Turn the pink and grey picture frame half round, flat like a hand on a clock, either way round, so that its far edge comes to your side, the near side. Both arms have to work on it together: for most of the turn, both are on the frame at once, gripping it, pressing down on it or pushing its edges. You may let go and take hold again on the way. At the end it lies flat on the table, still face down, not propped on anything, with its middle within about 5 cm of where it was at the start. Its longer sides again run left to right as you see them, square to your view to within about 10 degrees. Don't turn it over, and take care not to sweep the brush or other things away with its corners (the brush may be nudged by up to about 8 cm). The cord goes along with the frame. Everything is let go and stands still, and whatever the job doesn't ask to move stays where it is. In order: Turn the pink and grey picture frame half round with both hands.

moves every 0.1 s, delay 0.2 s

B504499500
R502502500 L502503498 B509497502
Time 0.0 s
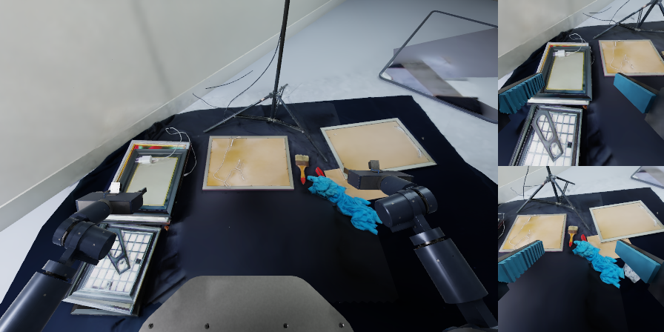C554 R598673374498567574600502501092e608632248 L394685358499566575600501501092e390635230 E500554

R502502500 L503503498 B514495503
L502502499 B517494503
B519493503
B520493503
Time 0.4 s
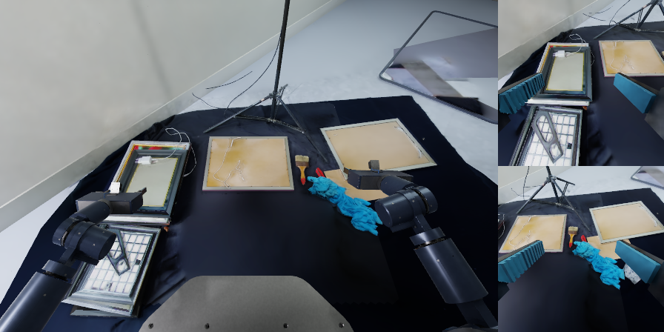C554 R599673375498567574600502501092e608632248 L394685359499566575600501501092e390635231 E500554

B520492504
B520492504
B519492504
B519492504
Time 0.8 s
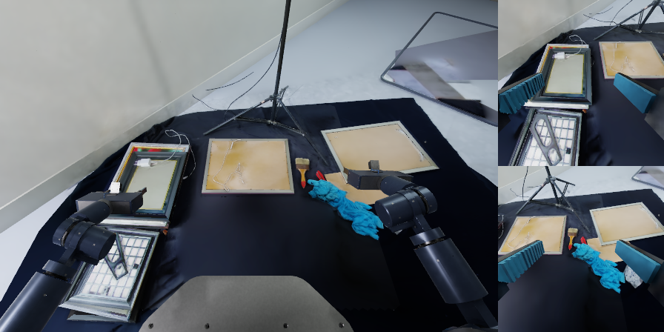C554 R599675377498567574600502501092e609634250 L395686360499566575600501501092e391637232 E500554

B519492504
B519492504
B520492504
B520492504
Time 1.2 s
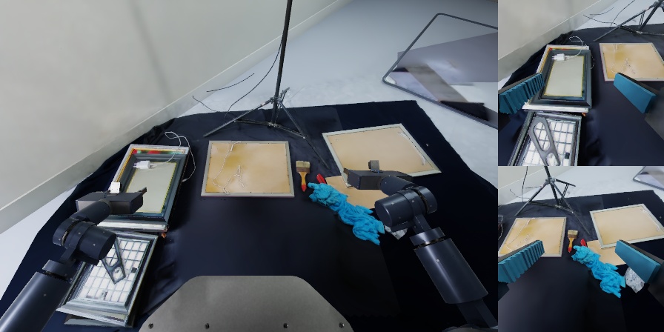C554 R596676376499567574600502500092e604635249 L391688362500566575600501500092e386638234 E500554

B520493504
B519493504
B519493504
B519492504
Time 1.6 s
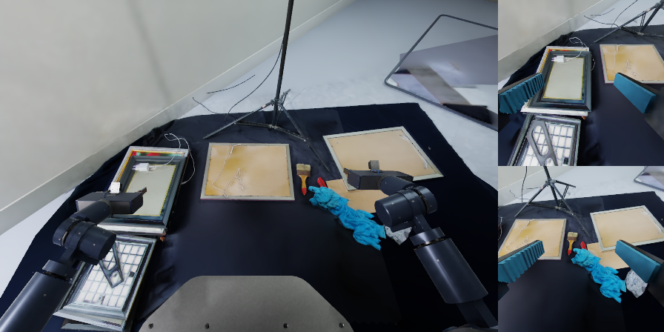C554 R595676377498567574600502500092e604634250 L391687363499566575600501500092e386637234 E500554

B519492504
B519492504
B520492504
B520492504
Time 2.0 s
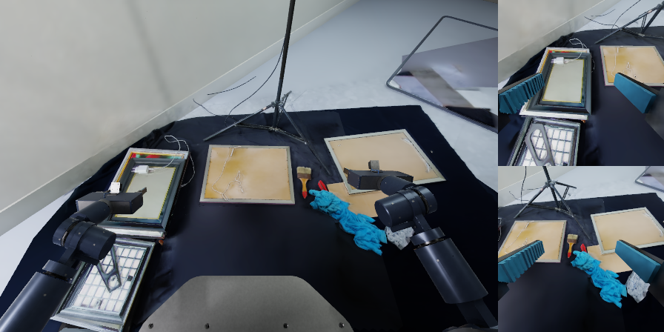C553 R602672373499567574600502500092e610630247 L397683359500566575600501500092e392633231 E500554

B520492504
B520492504
B519492504
B519492504
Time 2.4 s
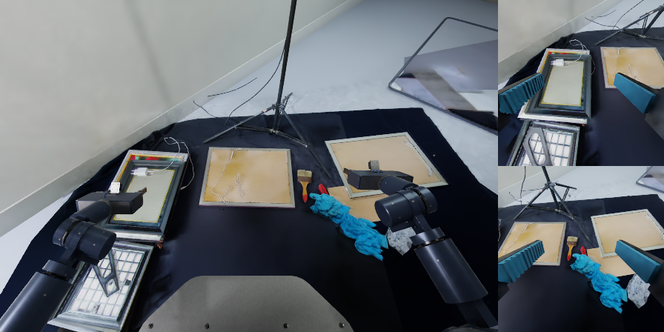C554 R601673376498567574600502501092e610632249 L397684360499566575600501501092e393635231 E500554

B519492504
B519492504
B519493504
B519493504
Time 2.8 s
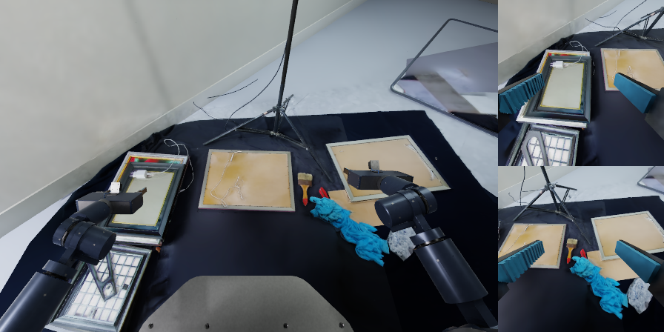C554 R600677373499567574600502500092e608635247 L396688359500566575600501500092e390638231 E500554

B519493504
B520492504
B520492504
B520492504
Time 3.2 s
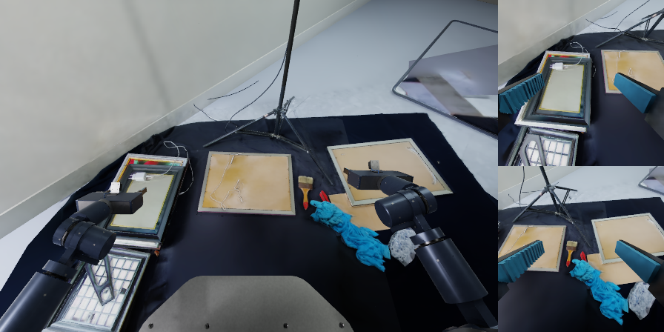C554 R597675371499567574600502500092e605634245 L393687358500566575600501499092e387637230 E500554

B520492504
B519492504
B519492504
B519492504
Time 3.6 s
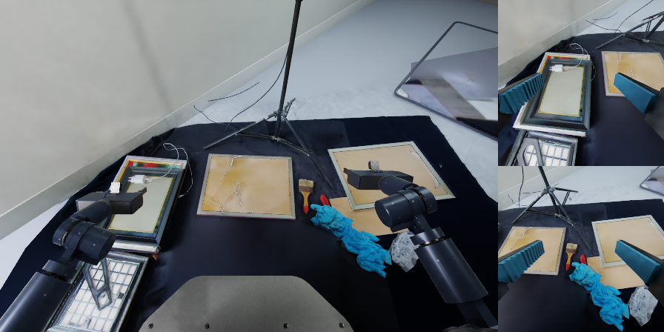C554 R601676373499567574600502499092e608635246 L397688360500566575600501499092e390638232 E500554

B519492504
B519492504
B519492504
B520492504
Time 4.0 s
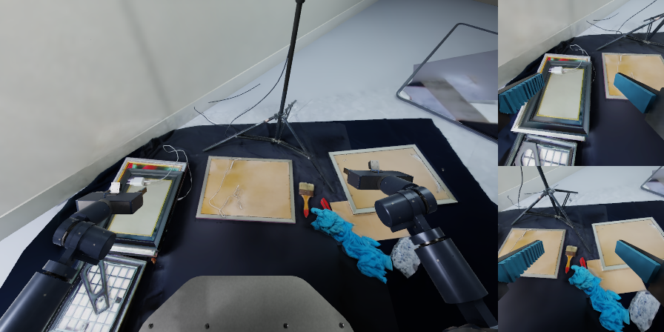C554 R603677372499567574600502499092e610636245 L398688361500566575600501499092e392639232 E500554

B520492504
B520492504
B520492504
B519492504
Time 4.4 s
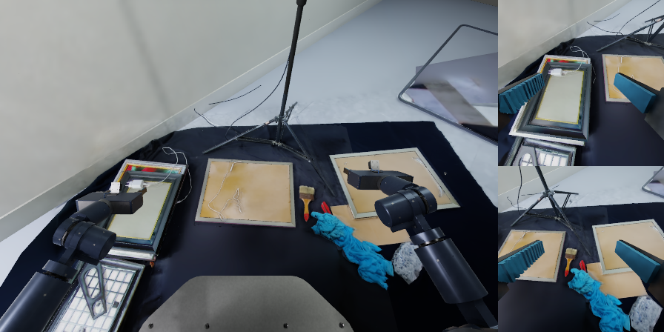C553 R601675375498567574600502501092e611634248 L397687359499566575600501501092e393637230 E500554

B519493504
B519493504
B519493504
B519492504
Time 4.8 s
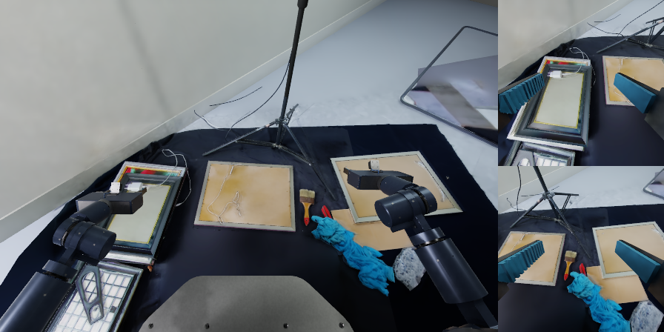C554 R598674370499567574600502499092e605633243 L394686357500566575600501499092e388636229 E500554

B519492504
B519492504
B519492504
B519492504
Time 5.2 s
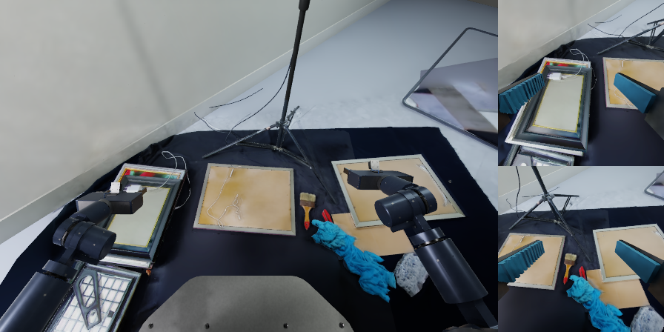C554 R596673373499567574600502499092e603632246 L392684361500566575600501499092e385634233 E500554

B520492504
B520492504
B520492504
B520492504
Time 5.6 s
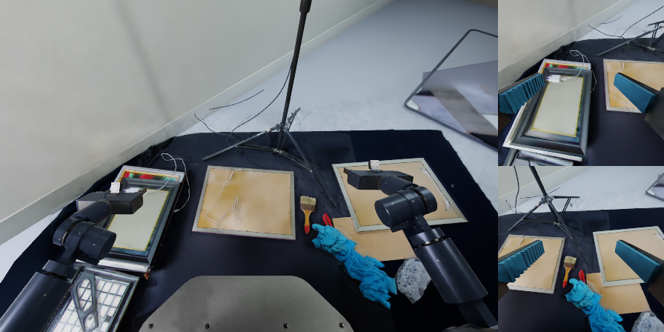C554 R600673374498567574600502501092e609632248 L396685359499566575600501501092e391635230 E500554

B519492504
B519492504
B519492504
B519492504
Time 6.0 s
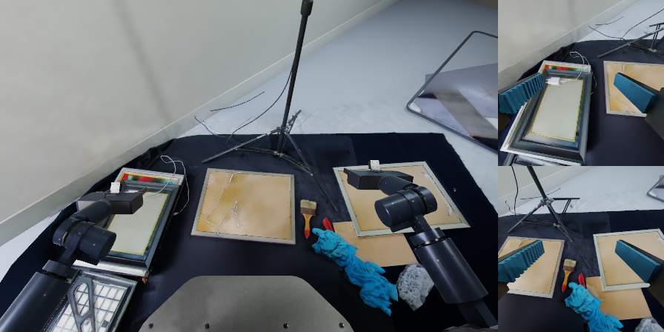C553 R598673373498567574600502501092e607632247 L394685358499566575600501500092e389635229 E500554

B519492504
B515494503
B510496502
B506497502
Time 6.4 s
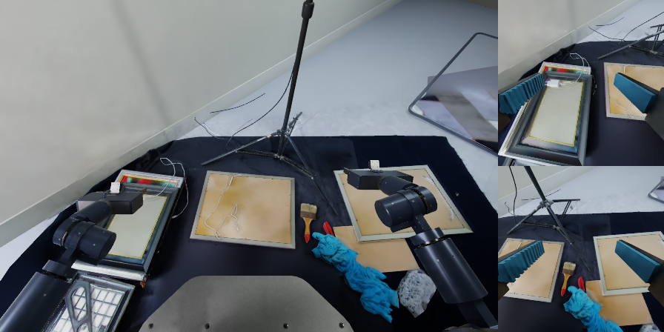C554 R599675374499567574600502500092e606634247 L394687361500566575600501499092e388637232 E500554

hold
hold
hold
hold
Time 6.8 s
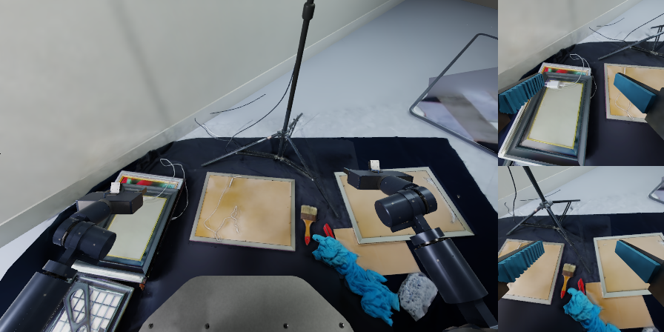C554 R599678372499567574600502499092e607637245 L395690359500566575600501499092e389640231 E500554

hold
L507503502499501499500e499500505
L528510507496503495500e499499517
L552518513491506492500e499498534
L568524513487509491500e498494549
L572525509484510493500e497489558
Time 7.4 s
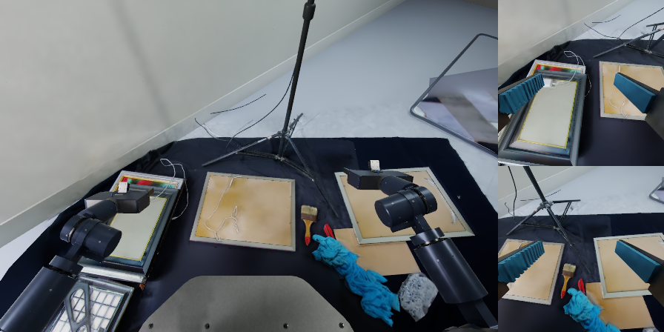C554 R599678372499567574600502499092e607637245 L401693360504568573600497497092e389640233 E500554

L562525503481509497500e498482563
L544523498480508502500e499476564
L521518495481505506500e499471560
L500512495483502509500e499469553
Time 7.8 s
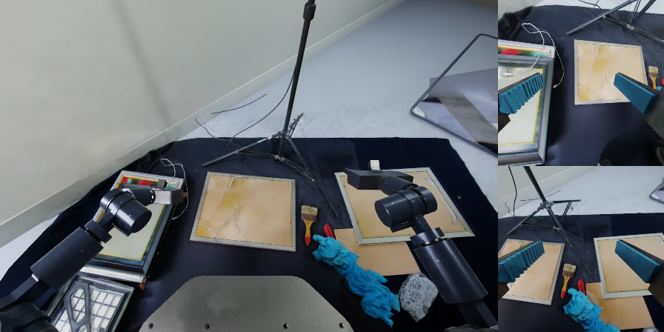C554 R599678372499567574600502499092e607637245 L432706362520585549598485486092e388634259 E500554

L485506498486500511500e500470544
L480501501490498510500e501475533
L485499501495498506500e500485518
L493499501e499494506
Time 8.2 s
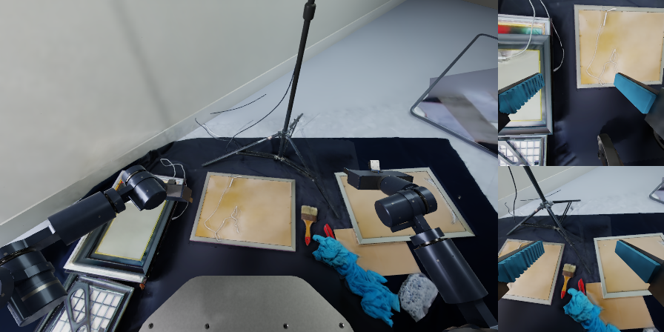C554 R599678372499567574600502499092e607637245 L432711360509596527599494486092e388623279 E500554

hold
hold
hold
hold
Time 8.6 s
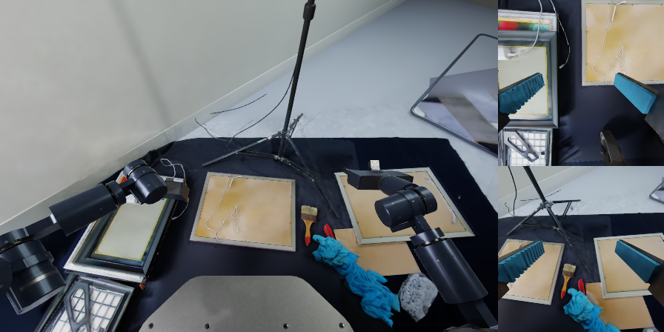C554 R599678372499567574600502499092e607637245 L429711360506597524599497487092e388620283 E500554

R497500500e500500500
R490499502500499501500e501499502
R480499504500499502500e503498506
R470500505500498503500e504497508
R462503505500497503500e505496510
R457505503500497504500e506495513
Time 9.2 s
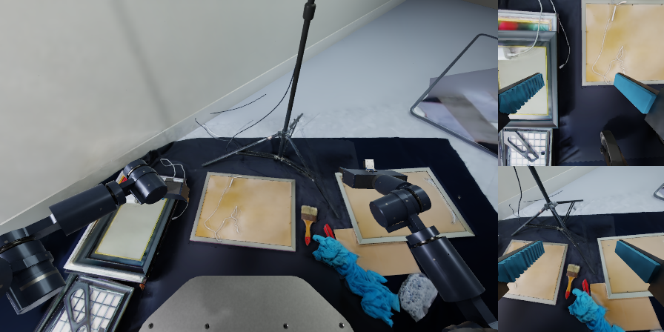C554 R595678372497567574600504500092e607637246 L429711360506597524599497487092e388620283 E500554

R454509500499497504500e506494514
R453514496497498504500e505493516
R455519491497498503500e505492516
R459524487496498503500e506492515
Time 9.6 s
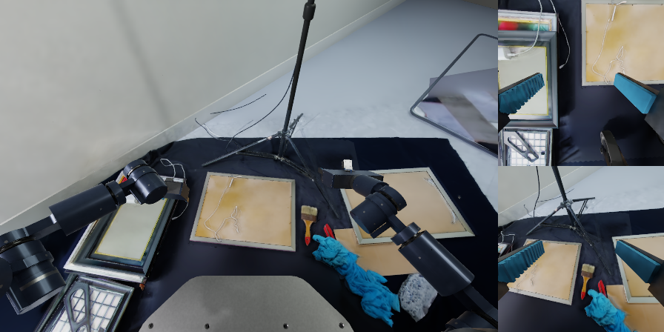C554 R574682373489568573599512504092e610634252 L429711360506597524599497487092e388620283 E500554

R465529483495498502500e505492515
R472533480495499501500e505491515
R480537477495501500500e504492514
R489539476495502499500e503492513
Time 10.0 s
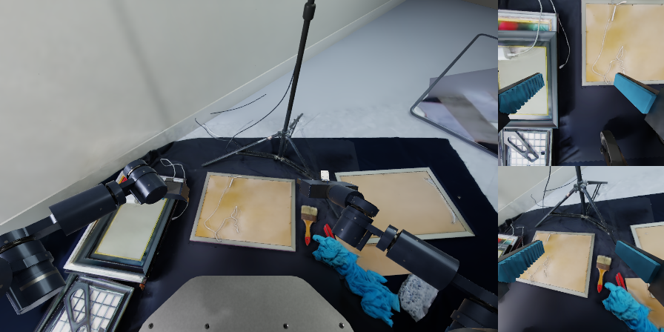C554 R557693367485572568598517505092e611631258 L429711360506597524599497487092e388620283 E500554

R497539476495502498500e503493512
R504538477495502498500e503493511
R510535480496503498500e503494509
R514531482497503498500e503495507
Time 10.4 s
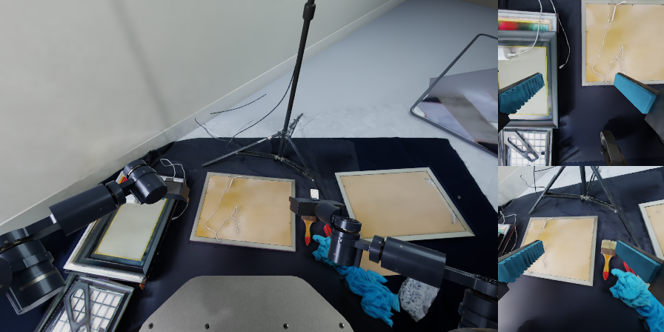C554 R552709356487577562599517500092e613628264 L429711360506597524599497487092e388620283 E500554

R515526485497502497500e502496506
R515521488497502497500e501497505
R512515492498502498500e501498504
R508508496e501498502
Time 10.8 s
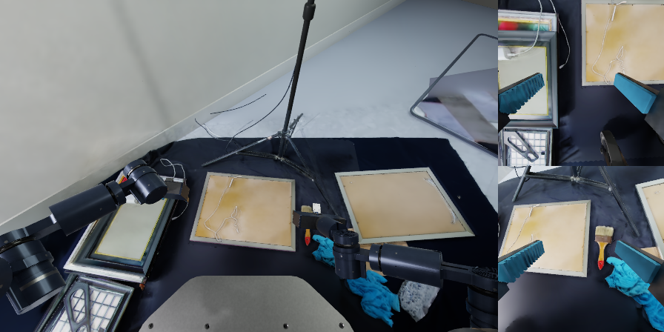C554 R557722349492581559599514495092e614626267 L429711360506597524599497487092e388620283 E500554

R503503498e501499501
hold
hold
hold
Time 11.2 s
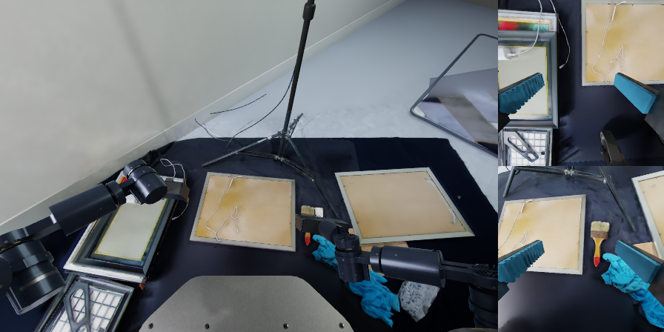C554 R560725347494582558599512493092e614625268 L429711360506597524599497487092e388620283 E500554

hold
R500503499498501500460 L500506501498500500460
R500507497496501500460 L500512502496500500460
R499508496495500500460 L501513502496500500460
R499508496495500499460 L502512503497500499460
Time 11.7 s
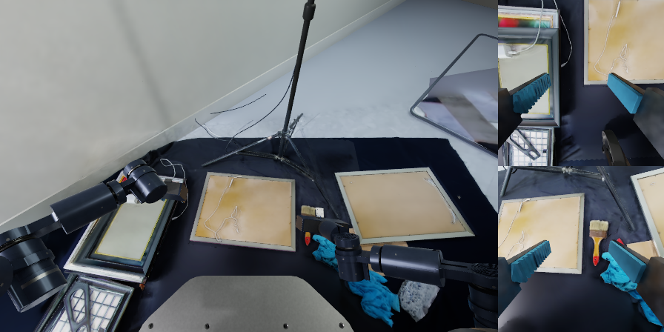C554 R561726347495582557599512492075e614625268 L427713360504597523599498488075e389619284 E500554

R500508497496500499460 L503512503496500499460
R499507497496500500475 L502513503496500500475
R499507496495500500495 L503511503497500500495
R499507496495500499500 L502512502496500500500
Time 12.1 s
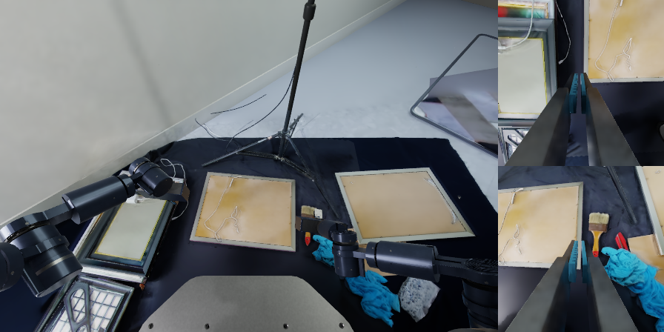C554 R561730345495586550599510491003e611624270 L428719360505599516599497487003e398614290 E500554

R499508497495500499500 L503512504496499499500
R500510497495500500500 L503514504497499499500e516503513
R501510497495500500500 L503514504497500499500e508511508
R501509497495500499500 L502514502
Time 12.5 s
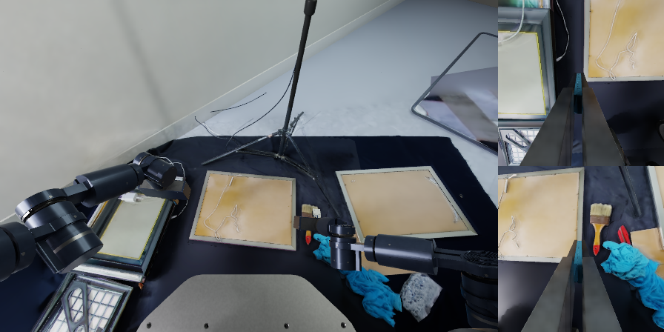C554 R561728344495590543599509492000e613622274 L430720362505599510599496488000e410605297 E500554

R501506499 L501510502497500500500
R500506499498500500500 L500510503496500500500
R501508497497500500500 L500512502
R500506498 L500510501497500500500
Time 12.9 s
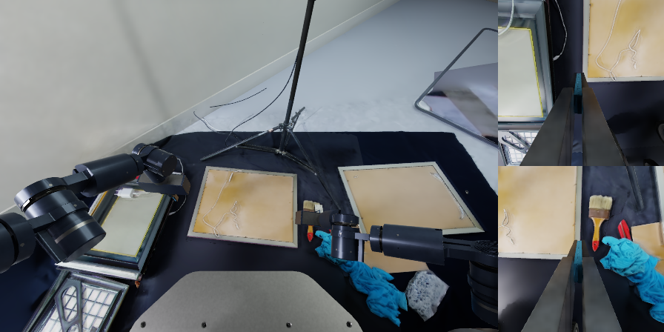C553 R560714349496592538599508491000e615612284 L429708369506600507599495488000e410593306 E500554

R500506499497500499500 L501510502496500500500
R501508498495500499500 L501512502
R501506499 L500510502497500500500
R500506498498500500500 L500511503496500500500
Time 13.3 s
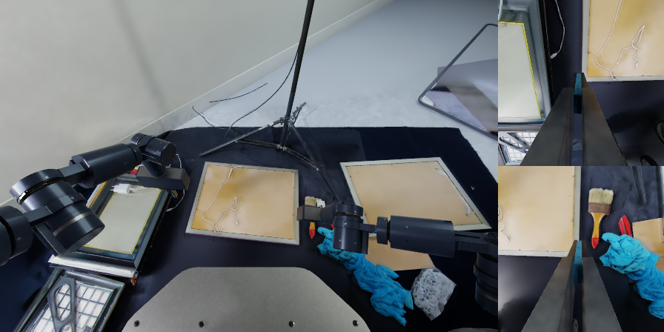C553 R561712344497594534599507491000e619614283 L431707365506600503599494489000e411595304 E500554

R500508497496500499500 L500513502498500500500
R500506498 L501510502496500500500
R500506499498500500500 L501510501498500500500
R500505499 L500508503497501500500
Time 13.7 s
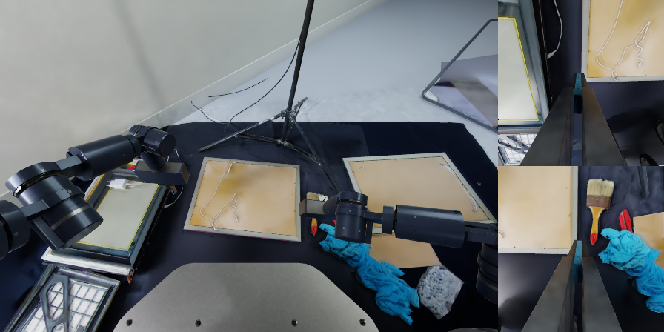C553 R560701343498596529599505490000e620607285 L430698366507600500599493489000e410588306 E500554

R500506498497500499500 L500509501
R500505499 L501507503496500500500
R500506499497500500500 L500509501498500500500
R500505499 L501508503497500501500
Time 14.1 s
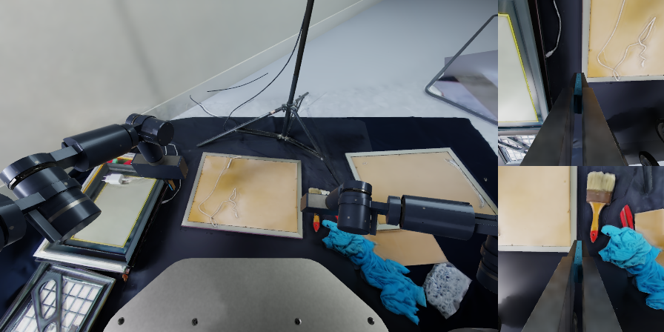C554 R562695341498597526599504490000e623605287 L432693365506600496599493489000e412586306 E500554

R500509500 L501510502501500501500
R501514500 L501514502506500500500
R500514500e492497491 L500514501510500500500
R499512499e492499492 L497513498510500500500e452541476
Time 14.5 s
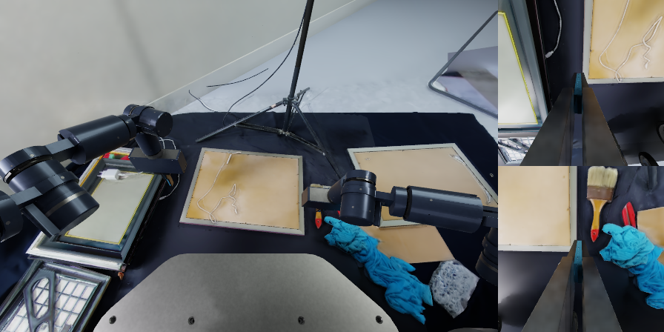C554 R562686341498597524599504491000e624600290 L431685365506600495599494490000e412581306 E500554

R500513500e493502493 L494519493509500501500e464533476
R499512499 L498515497509500500500
R499514499 L499515499509500500500
R500514500 L499515499509500500500
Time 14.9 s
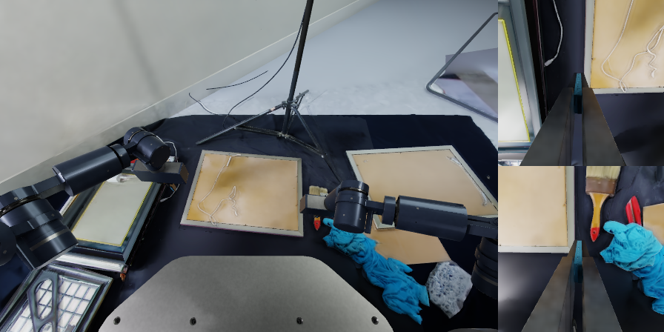C554 R559702342498597523599504490000e618610287 L428700368506599509599495489000e394604300 E500554

R500514500 L499515499509500500500
R500514500 L499515499509500500500
R500513500 L499515499509501501500e498522478
R500513499 L499514499508501501500e501521477
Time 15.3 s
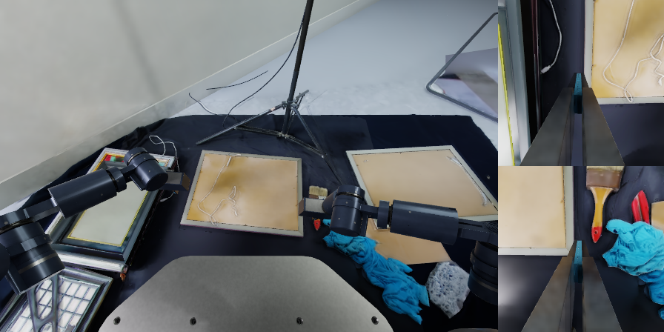C554 R559708342498597523599505489000e616612286 L429706368506597523599496489000e388613293 E500554

R499508499 L499509498504500500500
R499507500 L501507499504500500500
R500509500 L500509500506499500500
R500509499 L500511500507500500500
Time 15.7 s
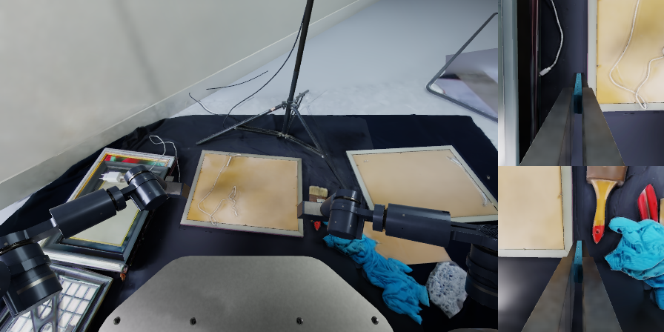C554 R559713342498597523599505489000e614613285 L427712367505594533599498488000e386621285 E500554

R500508499 L500510500506500500500
R499508500 L500508499505500500500
R499507500 L500507499504500500500
R500505500 L500506499503500500500e504507490
